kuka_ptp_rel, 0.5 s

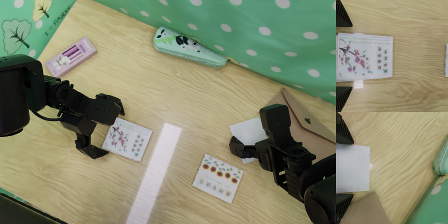R joints -8 -62 23 -125 -65 63 -7, 392 -231 2, 35 29 -89, 64 -77 0, 91. L joints -31 63 -58 -144 15 67 -42, 254 110 18, 1 -37 -93, -100 -3 0, 103. Camera 184 -72 765, 23 9 -97, 38 -93 0

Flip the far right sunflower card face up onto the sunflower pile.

R: PTP_REL {A1 3.73, A2 -3.03, A3 -1.97, A4 -1.48, A5 0.53, A6 -6.09, A7 3.16}
R: GRIP(78.9)
L: PTP_REL {A1 8.21, A2 7.57, A3 12.95, A4 3.65, A5 14.05, A6 -22.49, A7 2.20}
L: GRIP(107.5)
